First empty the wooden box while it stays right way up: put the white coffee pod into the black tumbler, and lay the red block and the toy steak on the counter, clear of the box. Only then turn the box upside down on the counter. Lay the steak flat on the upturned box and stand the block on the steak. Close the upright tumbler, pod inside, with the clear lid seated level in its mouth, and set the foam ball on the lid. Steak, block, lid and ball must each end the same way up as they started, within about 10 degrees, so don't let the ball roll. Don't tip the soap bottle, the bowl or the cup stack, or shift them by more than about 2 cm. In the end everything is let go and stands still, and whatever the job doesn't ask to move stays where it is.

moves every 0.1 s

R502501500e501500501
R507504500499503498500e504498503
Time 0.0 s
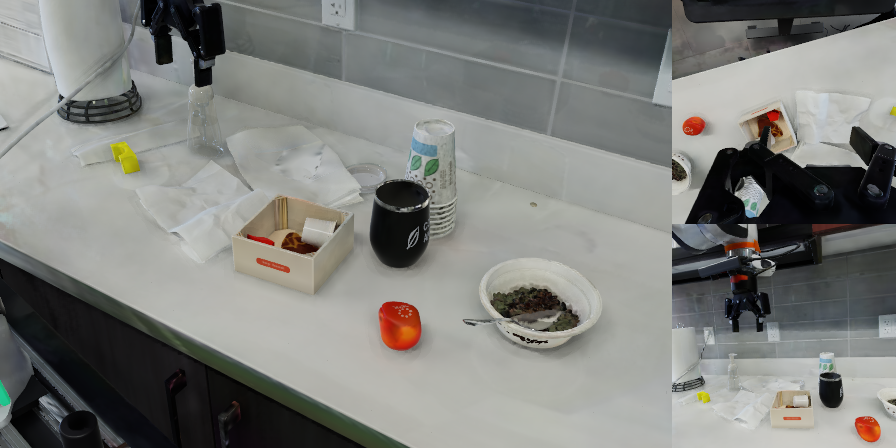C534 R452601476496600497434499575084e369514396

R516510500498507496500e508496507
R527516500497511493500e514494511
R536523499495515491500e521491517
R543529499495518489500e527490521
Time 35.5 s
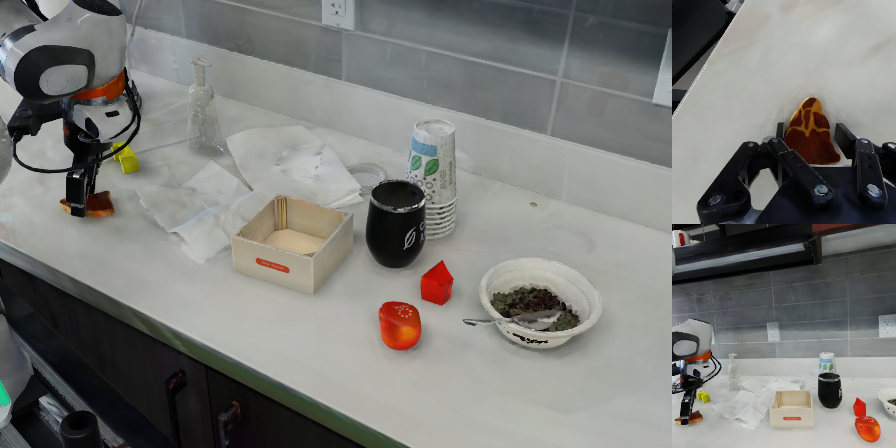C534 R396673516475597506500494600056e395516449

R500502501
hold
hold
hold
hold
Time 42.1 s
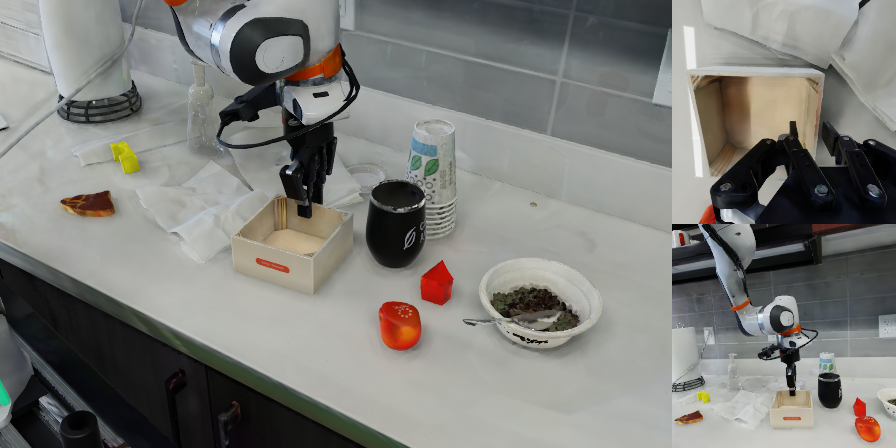C534 R490661494500600498543502590029e418519443

R506510506
R506507506
R506506506
R506506506
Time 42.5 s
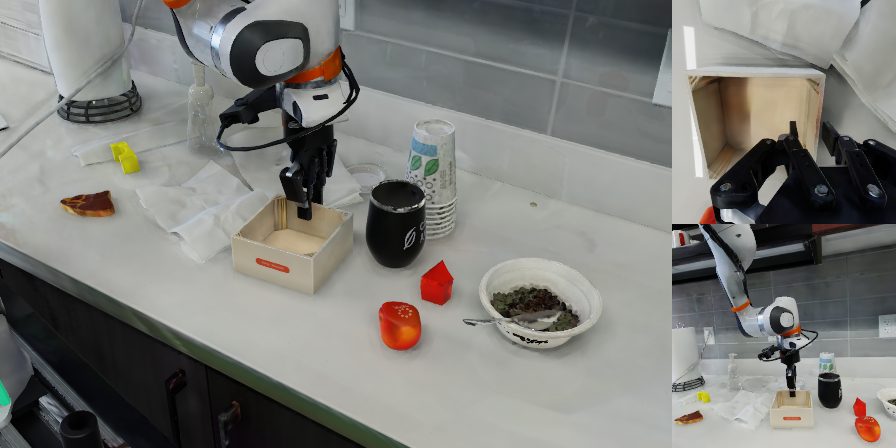C534 R490661495500600498543501590029e418519444

R506506506
R505506505
R505505504
R504503503
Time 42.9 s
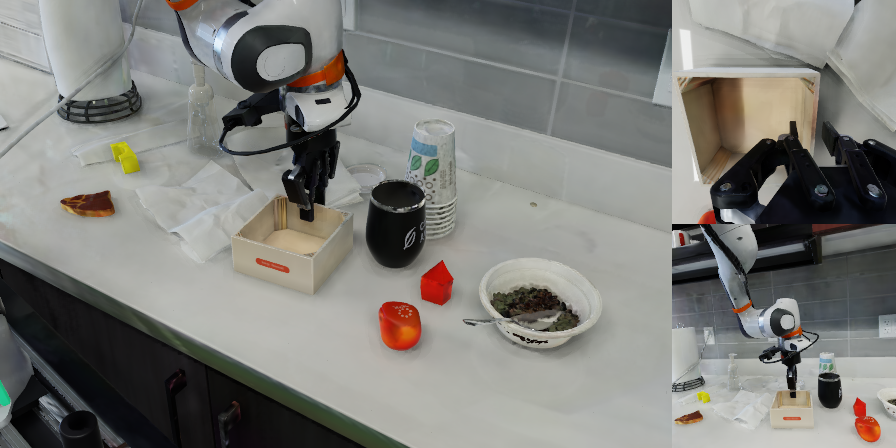C534 R491663496500600500544500590029e419520445

R502501502
hold
hold
hold
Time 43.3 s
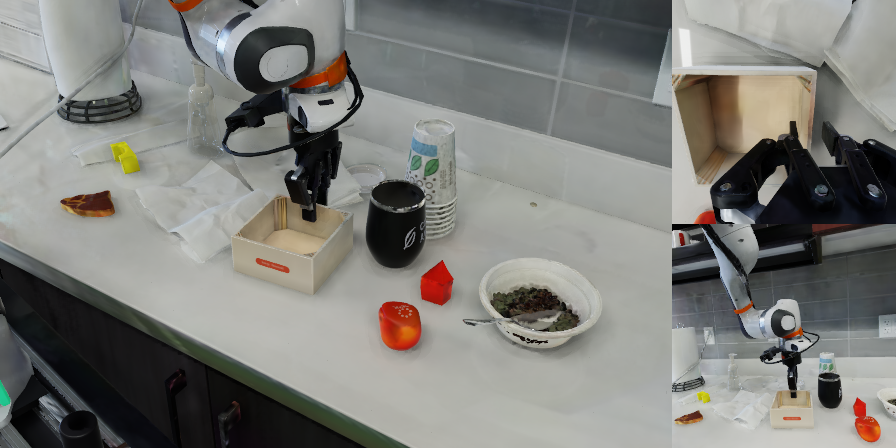C534 R492663496500600500544500590029e420521445

hold
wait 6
R499499499500500500470
R499499499500500500470
R499499499500500500473
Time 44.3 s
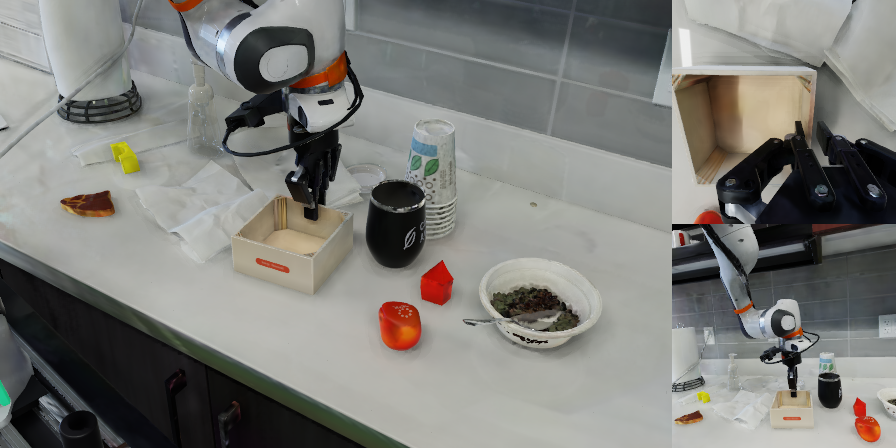C534 R492663496500600500544500590013e420521445

R499498499500500500482
R499498499500500500491
R499498499500500500494
R498490498504498499494
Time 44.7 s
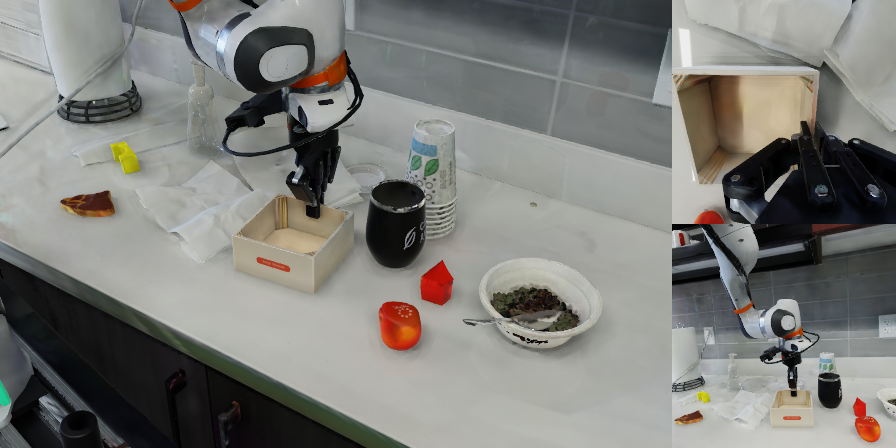C534 R492663496500600500544500590005e420521445

R497482498508497498495
R496471496517496496495
R495462494525495494494
R494461490527494493494
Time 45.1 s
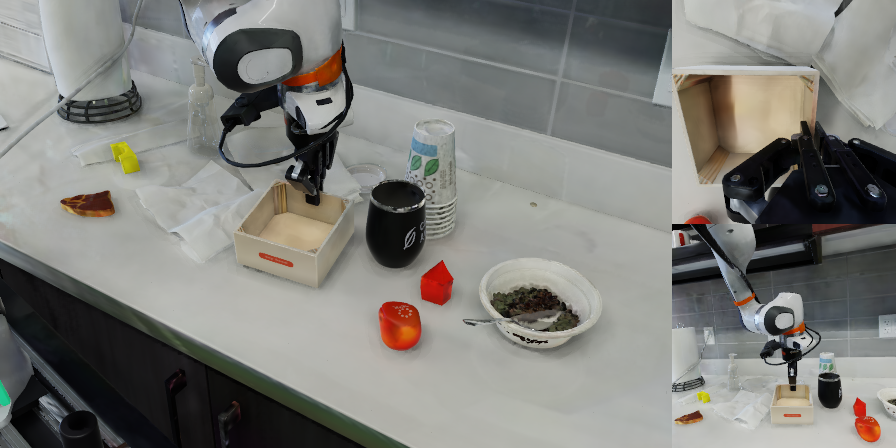C534 R492656497502598518540482590005e416517439

R494462486526494492494
R493465485525494492494
R494468487524494491495
R495469486527493491495
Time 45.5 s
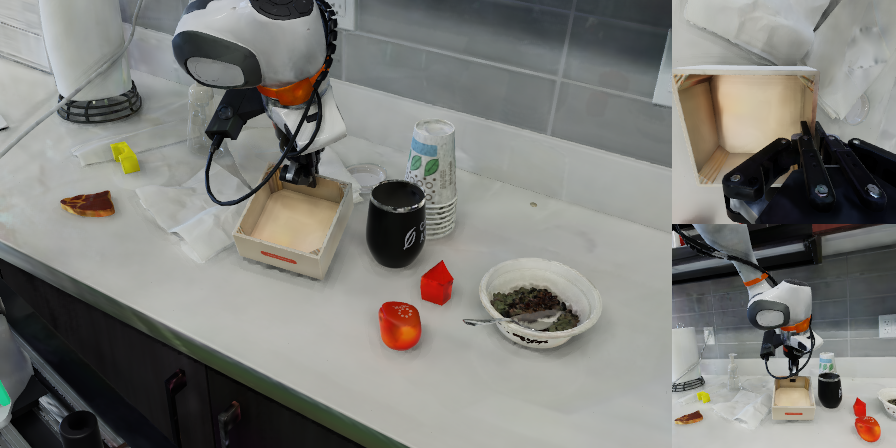C534 R490646494507589545533455583005e409512429

R494470486530492491495
R494471484534491491494
R496473481537491490494
R498479478538492490495
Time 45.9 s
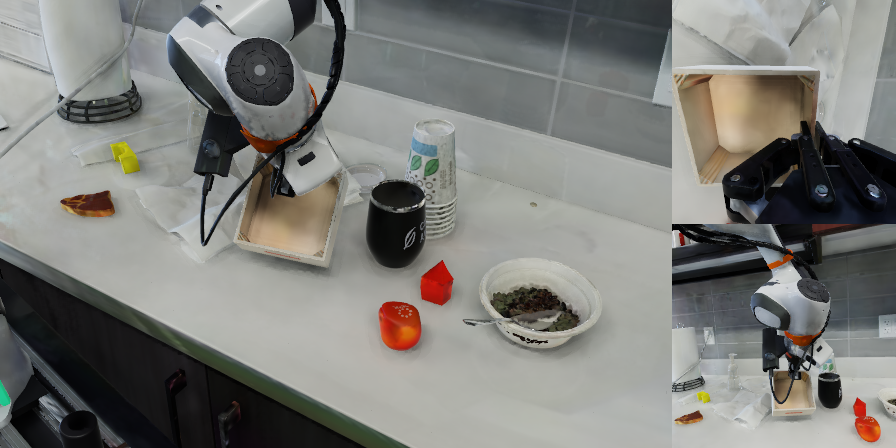C534 R488638490508567574521426564005e406511422

R499485477538492490494
R499495476538493490494
R500505476537493491495
R502517478534493493495
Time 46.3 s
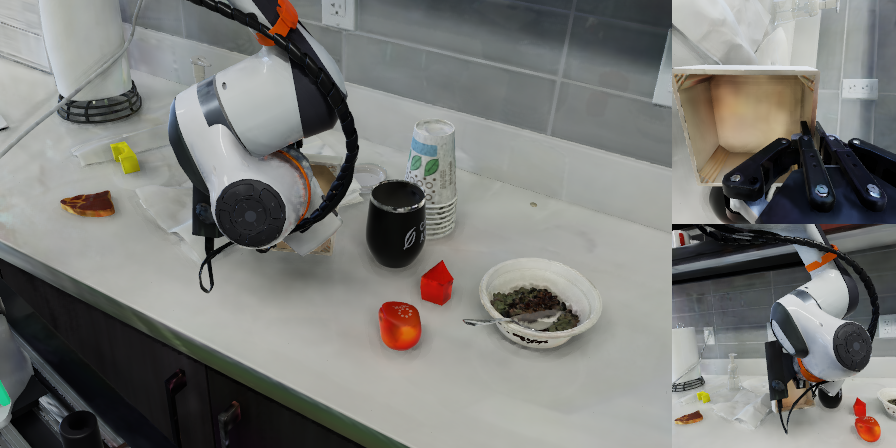C534 R485632483506530595507405529005e415513420

R504526479532493494494
R507529484525494496495
R508530488519494498494
R506528493511495500495
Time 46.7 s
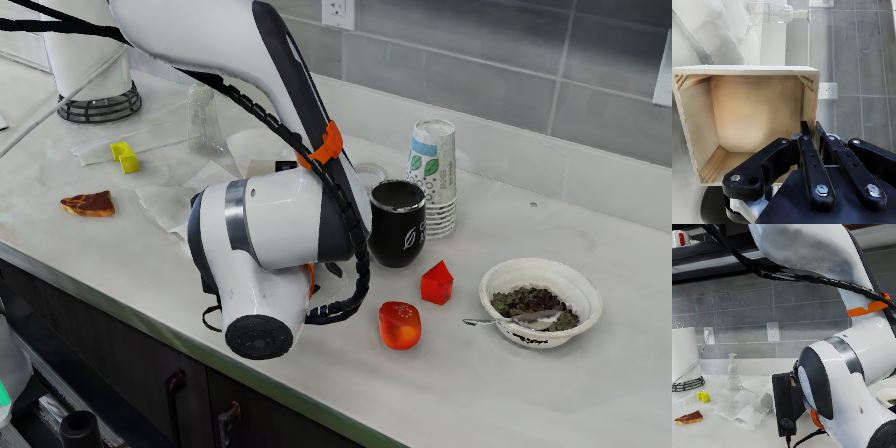C534 R485635478504505600500400505005e435523421

R504523497506495501495
R502515499502495501495
R501509500501496502495
R500506500500497502495
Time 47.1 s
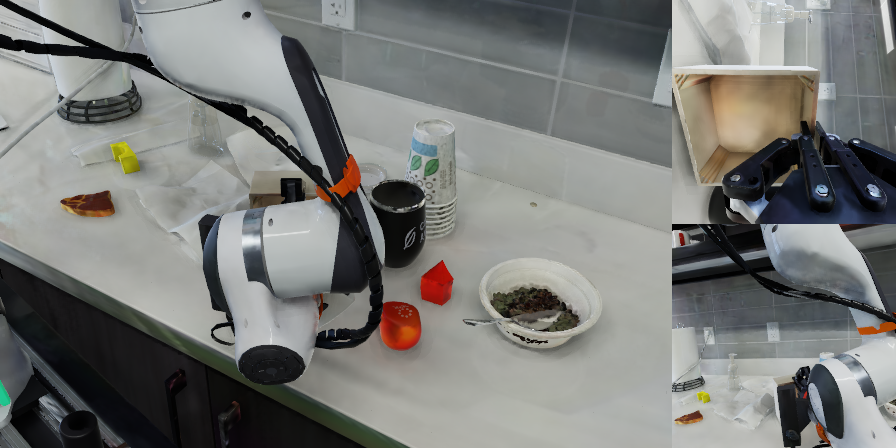C534 R487640478503500600498400500005e442529422

R499505499500497502495
R498505499500497503495
R498506499500497503495
R497506499500497503495
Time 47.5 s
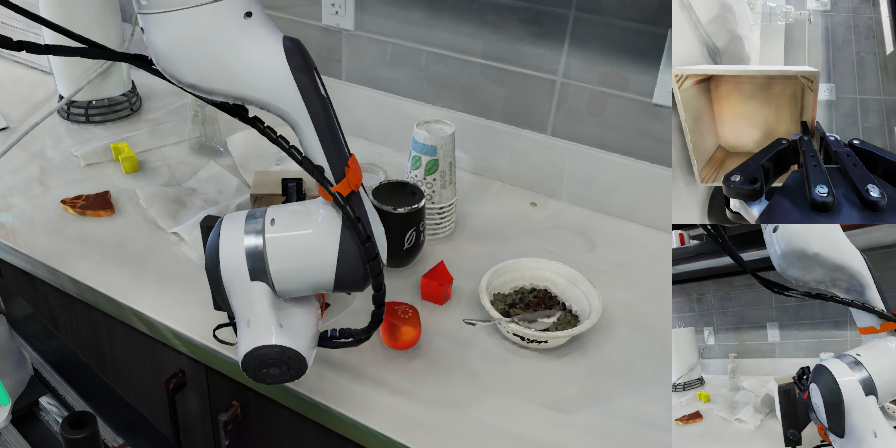C534 R487640478502500600498400500005e443529423

R498505499500497503495
R499503499
hold
hold
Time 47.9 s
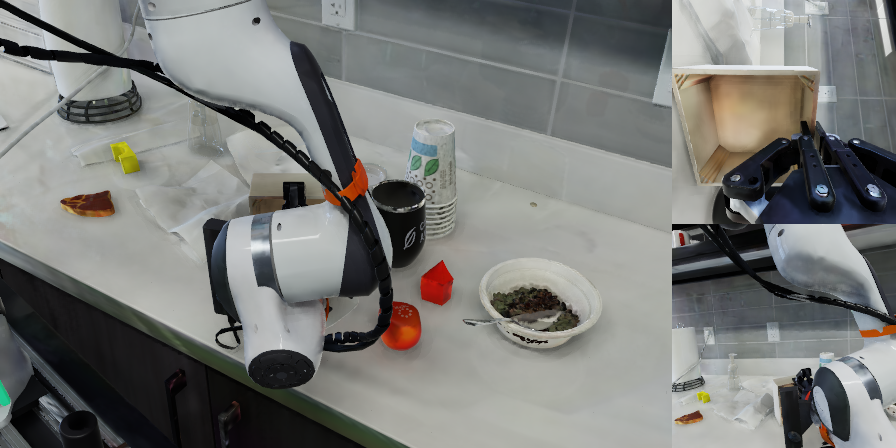C534 R486641478500500600500400500005e444530423

hold
hold
hold
R500500500500501500540
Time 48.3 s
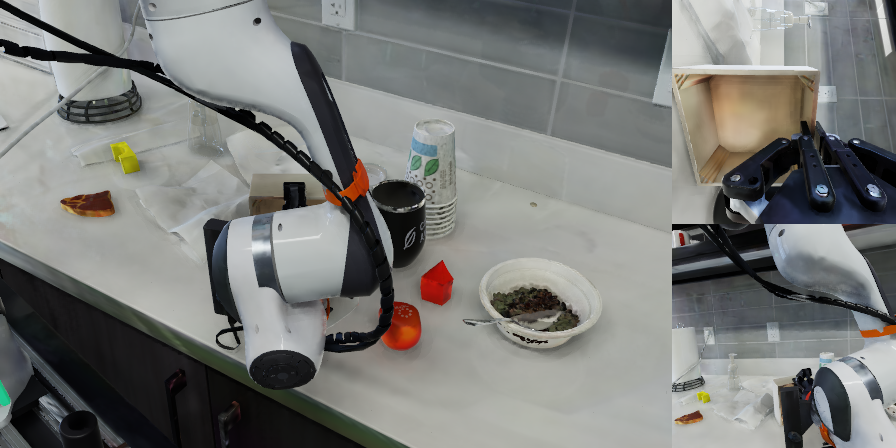C534 R486641478499500600501400500005e444531423

R500500500500501500540
R500500500500501500540
R500500500500501500540
R499499500500501500540
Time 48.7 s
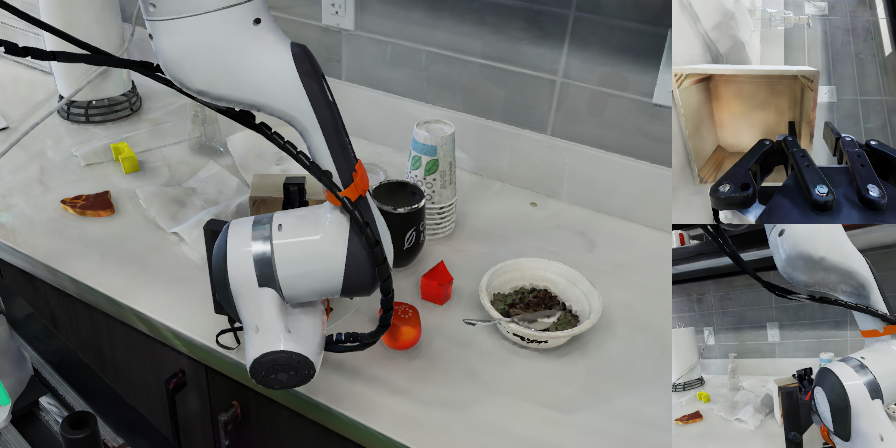C534 R487641478499500600501400500036e444530423

R499499500500501500540
R499500501493501500540
R500500502487501500535
R500499504474500499526
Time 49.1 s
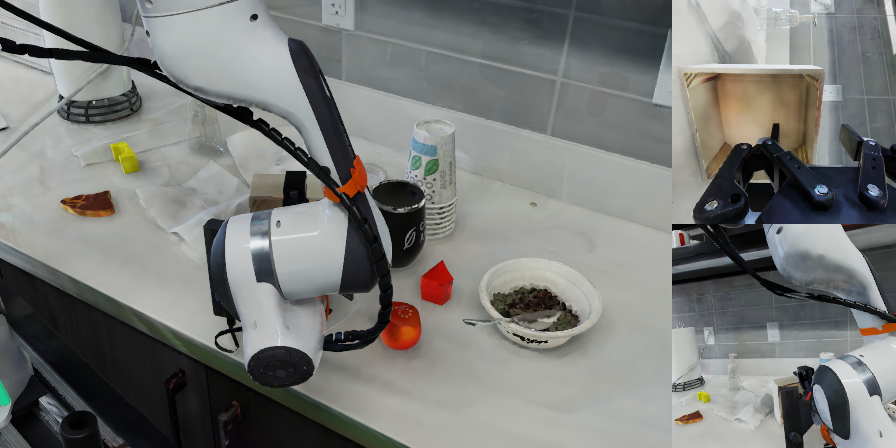C534 R487643477500506600501400506070e441528423

R498495507465500499518
R496489510456499499510
R494483509451500499500
R492481508449500498500
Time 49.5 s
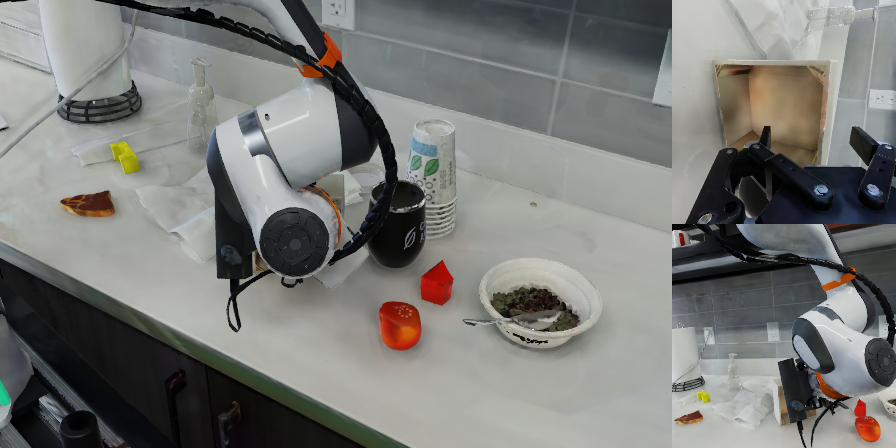C534 R488645479497549587501413549084e422516424

R492482507449501497500
R492486504454501497500
R494491502459502496500
R496496500464502497500
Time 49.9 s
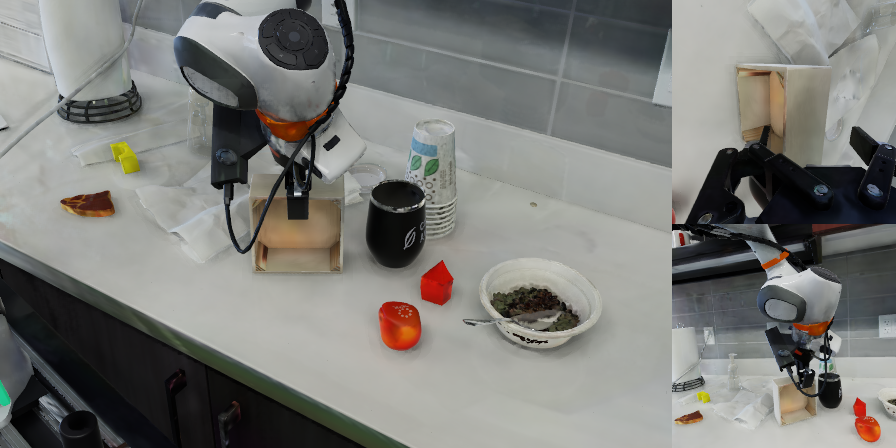C534 R487641481497584554499446584084e404510421

R498499498466502497500
R499500498469502497500
R501499500470502497500
R503497502473502498500
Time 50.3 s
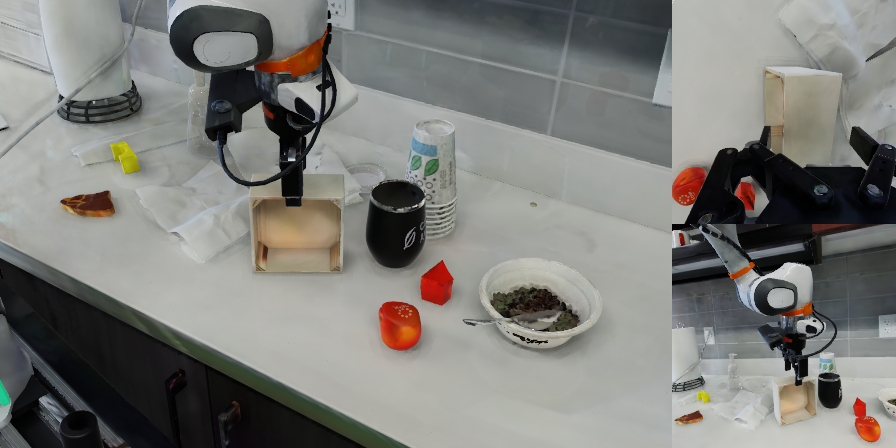C534 R485642480499597525499475597084e401510422

R504497502474501499500
R505504501481501500500
R506512501487501501500
R505517500492501501500
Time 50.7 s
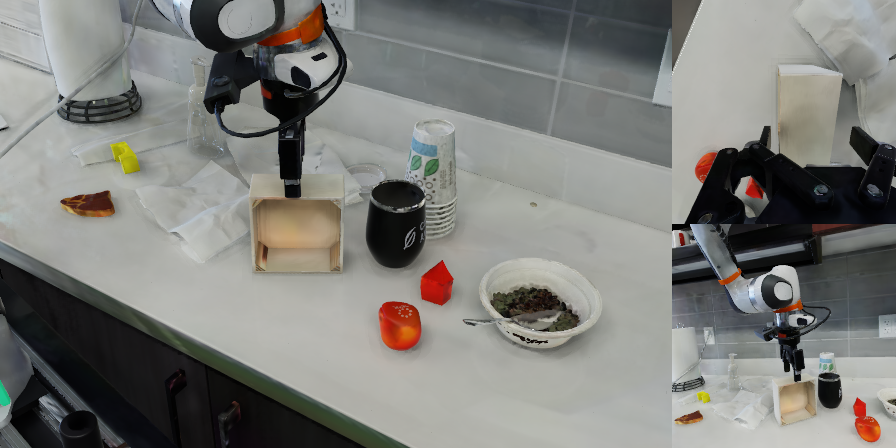C534 R485642481502600503500497600084e403510425

R504520500495500502500
R504514501497500501500
R504508503
R505503504
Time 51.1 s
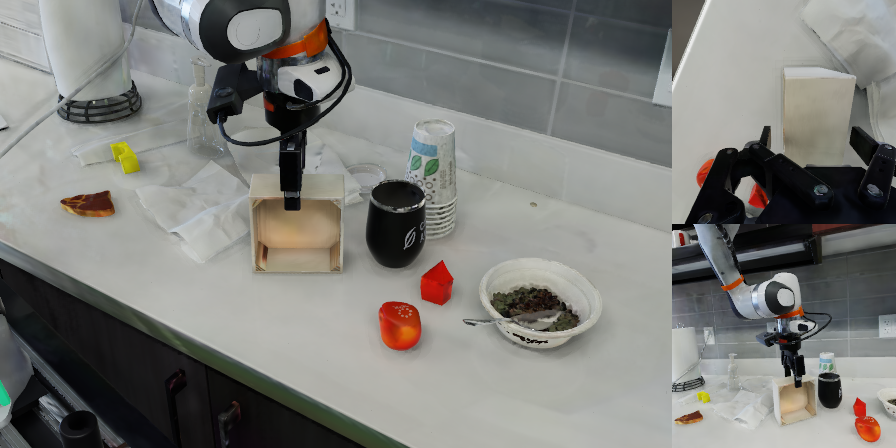C534 R485646480500600500500500600084e406511427

R505500505
R505500505
R504500505
R503501504
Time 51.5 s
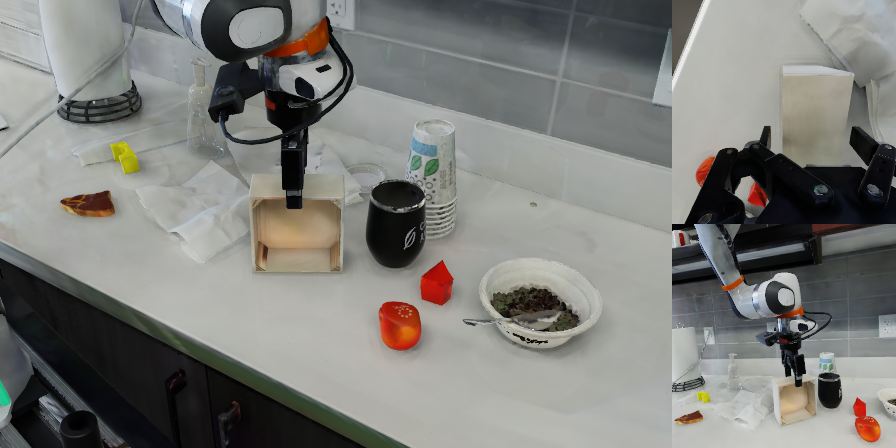C534 R486646480500600500500500600084e406511427

R502501503
R502501502
hold
hold
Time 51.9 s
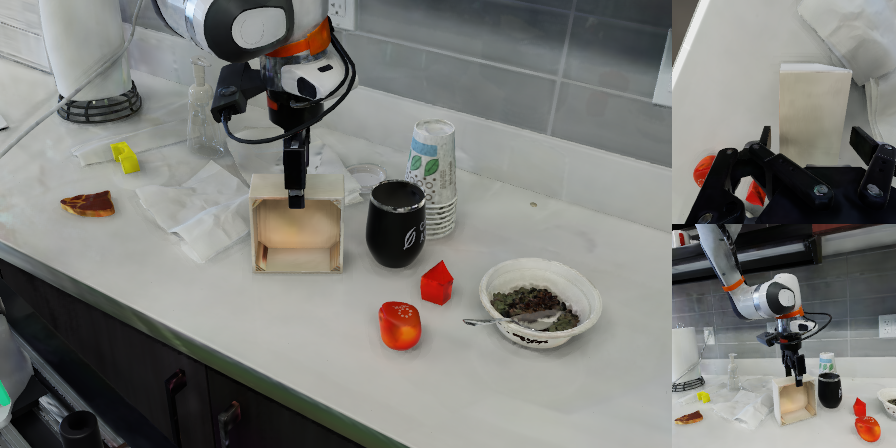C534 R487646481501600500500500600084e407512427

hold
hold
hold
R499499500500500500460
R499499500500500500460
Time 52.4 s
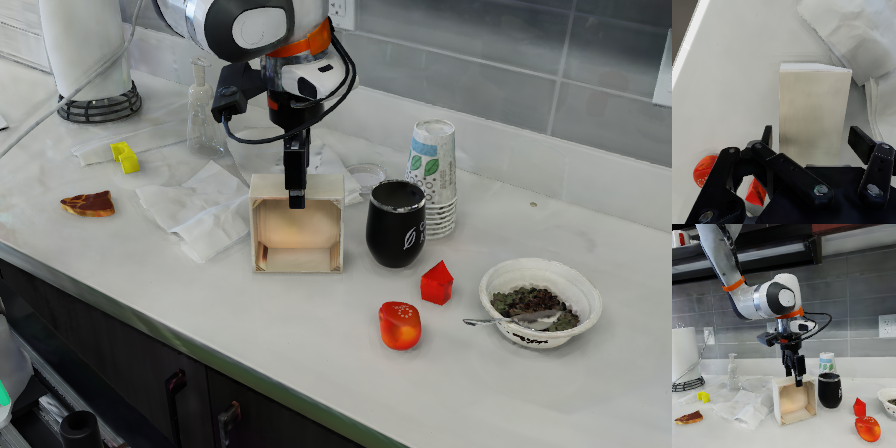C534 R487646481501600500500500600076e407512428

R499499500500500500460
R499499500500500500460
R499498493507500500460
R499496487513500500460
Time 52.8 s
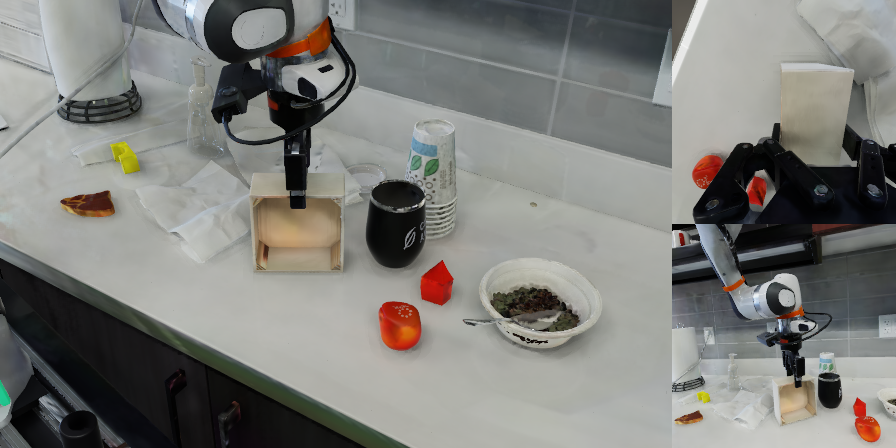C534 R487646481501600502500498600064e407511427

R498495476523499501460
R496494465530499500490
R495497458534499499490
R494500456535499498490
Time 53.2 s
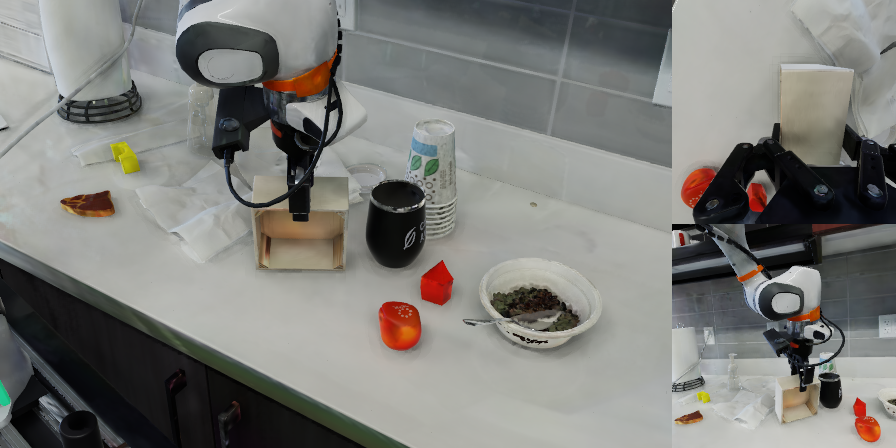C534 R488645474499595530501470595064e404510422

R494504457536500498490
R493506459536499498490
R493510462537499498490
R496514465537499498490
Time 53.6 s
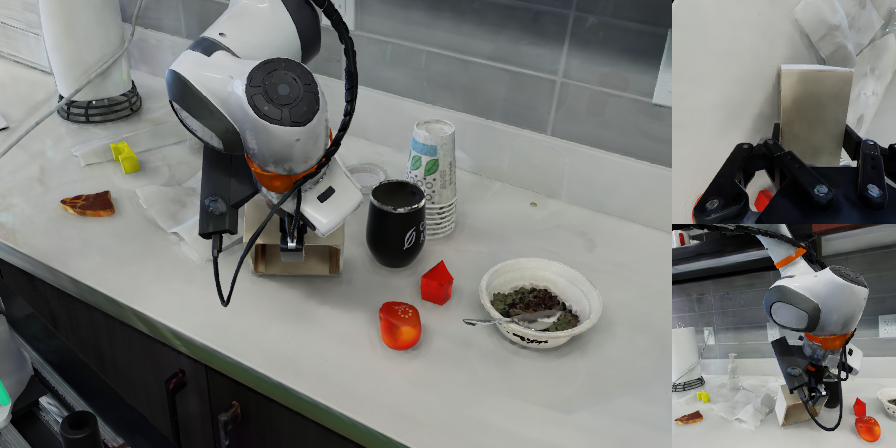C534 R487647463498581558501442581064e405510418

R500517470536500498490
R504519474534501497490
R509517481527501497490
R512516487521501497490
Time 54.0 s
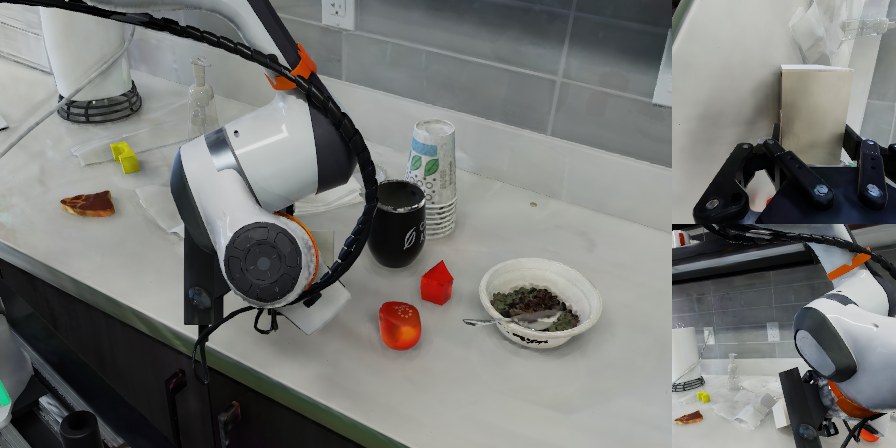C534 R483651453498555584502416555064e421515417

R513510494513500497490
R513507499508501497490
R511504501504501497490
R509503501502502497490
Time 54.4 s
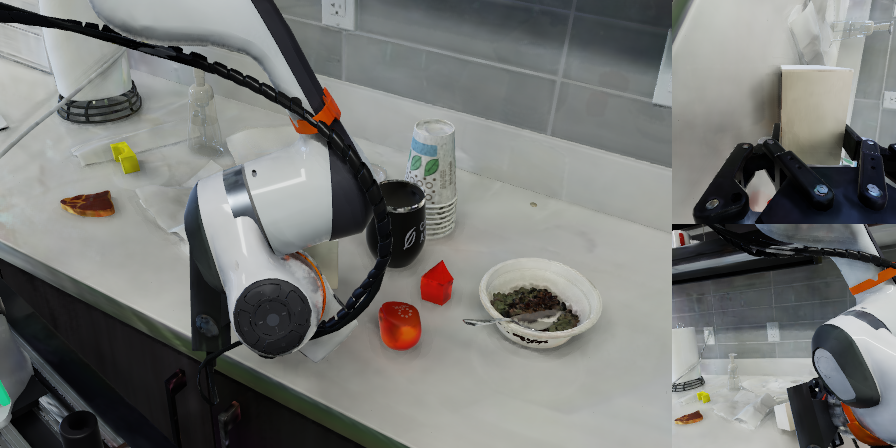C534 R485653452497548588501412548064e429519418

R508502500501502497490
R507502500501502498490
R506501500
R504501500
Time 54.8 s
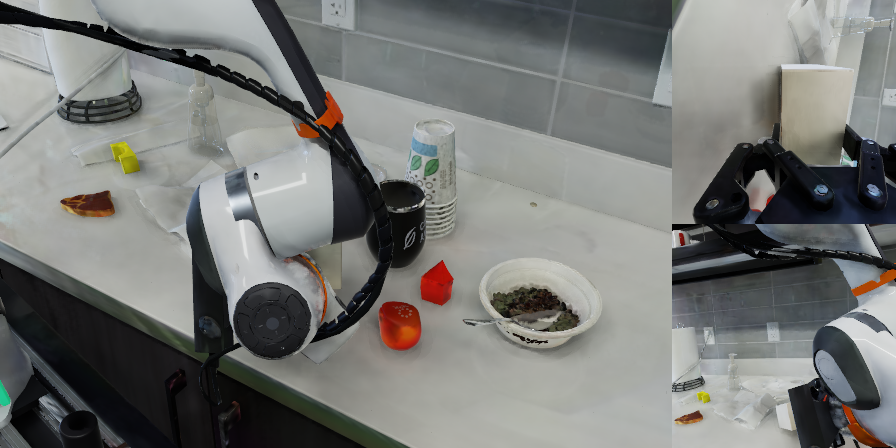C534 R486653453499547588501412547064e430520419

R503501500
hold
hold
hold
hold
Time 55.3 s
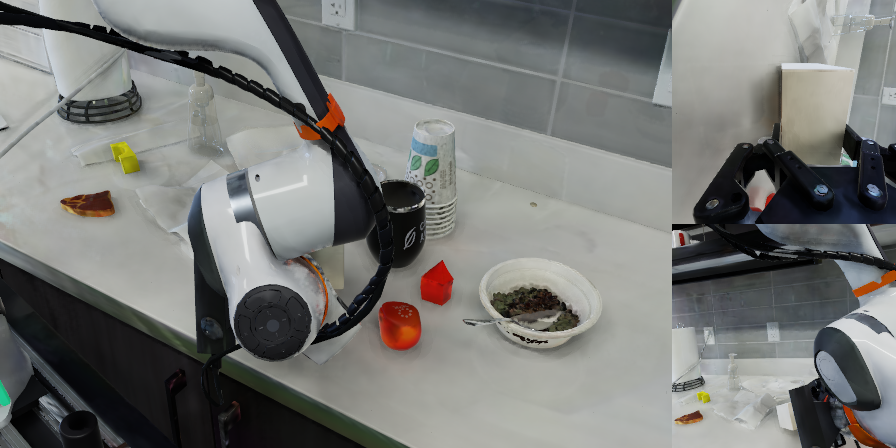C534 R487654453500547588501412547064e430520419

R500500499500500499520
R500500499500500499520
R499500499500500500520
R499499499500500500513
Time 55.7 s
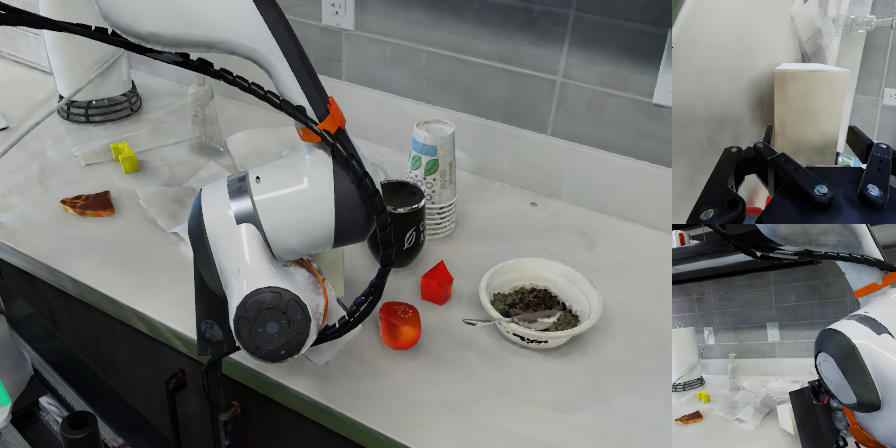C534 R487654452500547588500412547081e431520419

R500505498500500500505
R500512496
R500517495
R500521494
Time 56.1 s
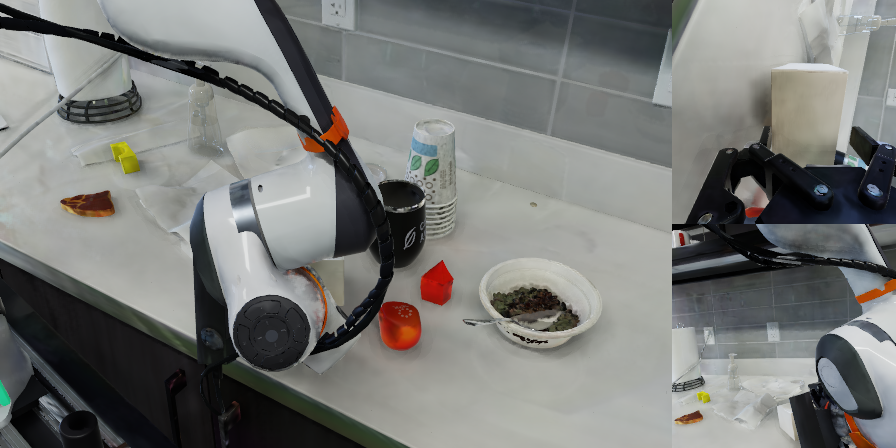C534 R487657451500548588499412548084e433522419

R500518492
R500514491
R501505487
R501498483
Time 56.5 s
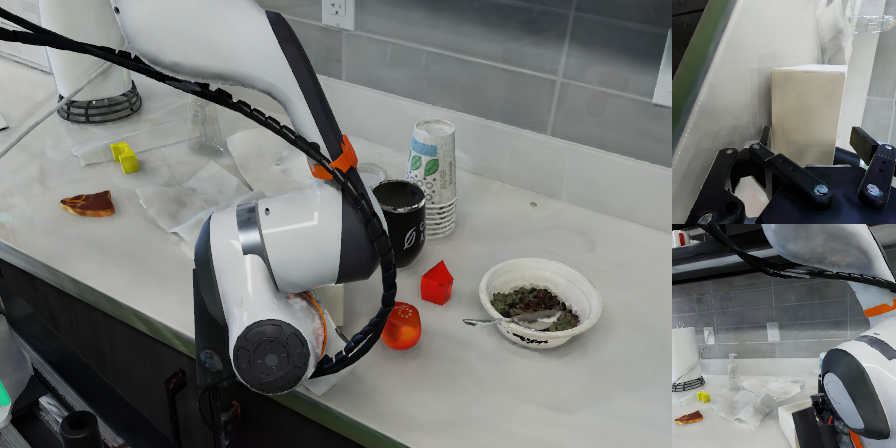C534 R487663448500549587499413549084e438525420

R501485477503500501500
R499474472
R497465475
R496458481
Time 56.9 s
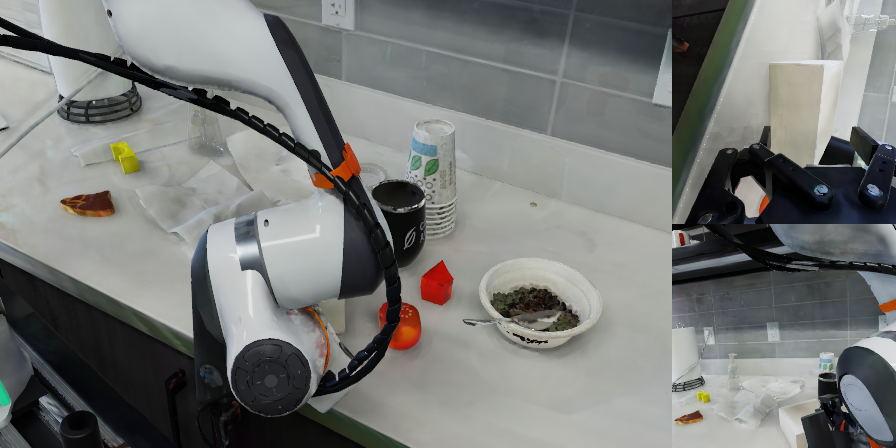C534 R488661441501548588499412548084e438525417

R495452496500499501500
R493448508497498501500
R489449527493497501500
R484453541489497500500
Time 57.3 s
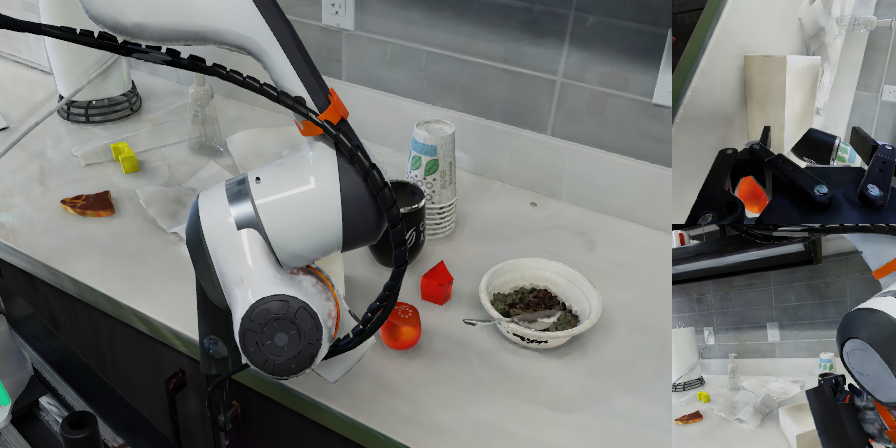C534 R490648441500551586497414551084e426518415

R476461562484495499500
R468468576480494498500
R458477582476493497500
R452484582474493496500
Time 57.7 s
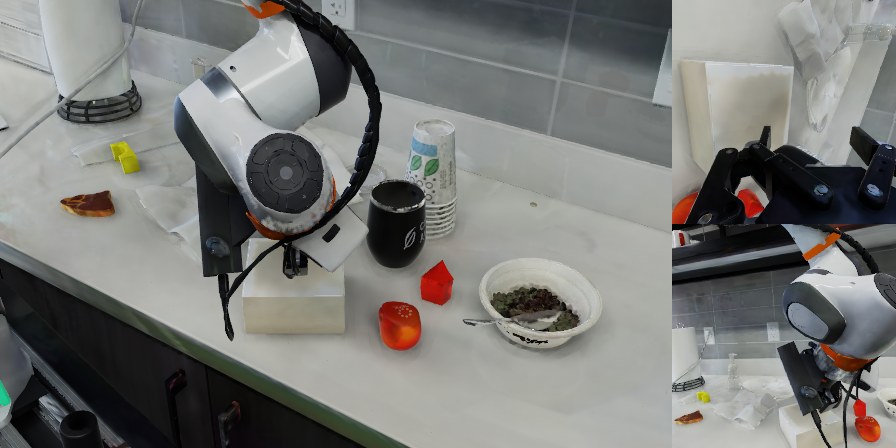C534 R485641464496567575492425566084e407511416

R446491575472493495500
R443496569472494495500
R440501561472494494500
R439504557472494493500
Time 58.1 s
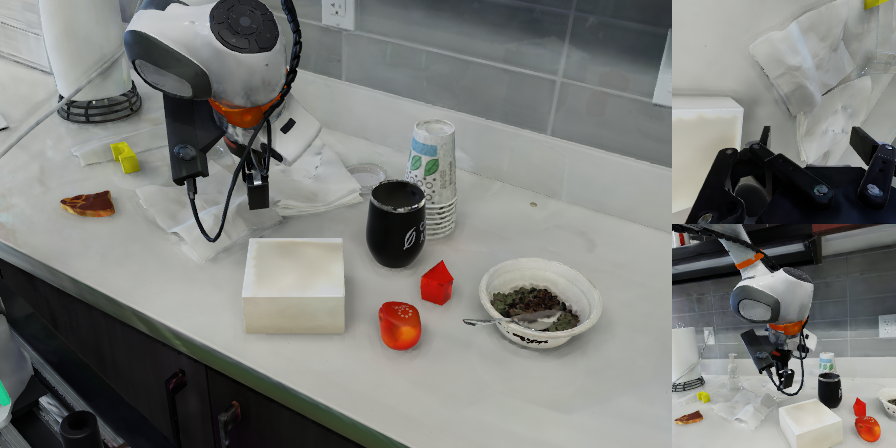C534 R468641488493585552483447583084e394509418

R436507551473494493500
R434508547475495493500
R432510541477496493500
R431513537478496493500
